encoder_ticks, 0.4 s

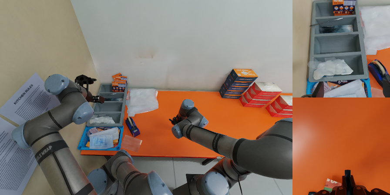R joints -58 -92 -132 -47 90 -110, 405 -212 56, 0 -1 -100, 63 78 0, 8. L joints -45 -54 -111 -86 70 42, 374 361 409, 46 -3 -89, -2 -100 2, 88. Camera -80 46 975, 66 1 -75, 2 -100 0
1388,1006,544,1519,3068,801,8,1531,1435,784,1068,2847,2528,88

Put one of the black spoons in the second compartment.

1388,1013,547,1511,3068,801,0,1531,1435,784,1068,2847,2528,88
